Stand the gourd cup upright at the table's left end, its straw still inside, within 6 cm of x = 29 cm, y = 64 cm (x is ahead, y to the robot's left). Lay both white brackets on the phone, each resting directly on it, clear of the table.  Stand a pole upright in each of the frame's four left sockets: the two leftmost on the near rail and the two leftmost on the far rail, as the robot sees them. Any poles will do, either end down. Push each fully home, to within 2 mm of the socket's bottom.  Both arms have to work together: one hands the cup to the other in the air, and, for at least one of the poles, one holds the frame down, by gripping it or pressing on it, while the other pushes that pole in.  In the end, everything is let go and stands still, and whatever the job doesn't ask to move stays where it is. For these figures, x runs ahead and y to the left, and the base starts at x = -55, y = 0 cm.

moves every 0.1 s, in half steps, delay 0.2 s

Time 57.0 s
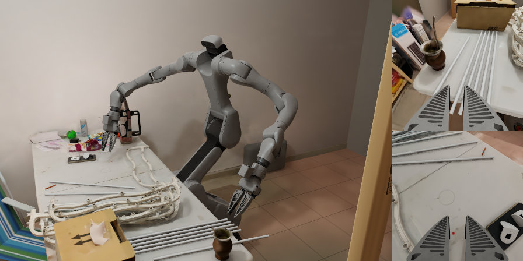C521 R361718736487586451403498523037e442626831 L540717569449575458439503579026e617616667 E500533

R634532477490474493500 L486512485519516469500
R626522475489474495500 L486508485516516470500
R621516471488476497500e549516524 L488506485516516470500
R622516474488476497500e554526517 L490504483515514471500
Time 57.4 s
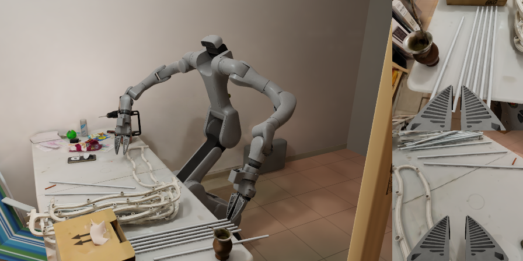C521 R388722728499581441400500502037e452627839 L537722567466591478451503587018e603607645 E500533

R635524473487474494500 L490498476512512472500
R624518471487474494500 L486490474507510478500
R617514471487476494500 L479478464503508485500e437492462
R592510475489482498500e534522504 L479484474505506486500e445508470
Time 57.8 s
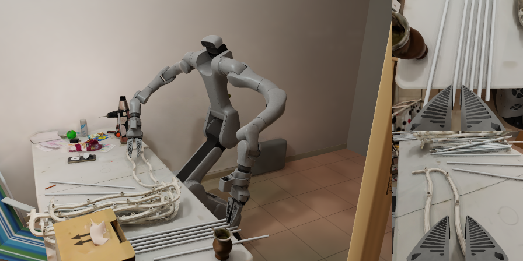C521 R412724722512575435401502484037e459630842 L538726567484598490460502592018e588602632 E500533

R573506482492486497500e533524501 L471486478505504489500
R559504484492488497500 L471484475504506491500
R551504486494490498500 L472486476504506491500
R533504494498494499500 L473490479506504492500
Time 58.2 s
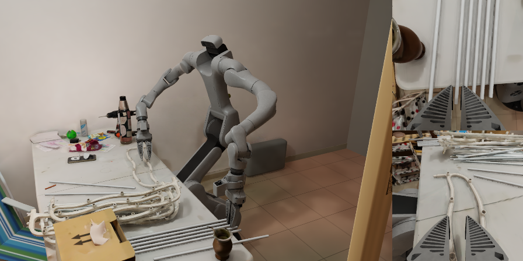C521 R425725718518572433403501475037e463632843 L538727566494600496465502594018e577602626 E500533

R516502498 L472492484505502493500
R506504502 L473494486502502497500
R502504504 L481500492502502497500
R502504504 L490508493
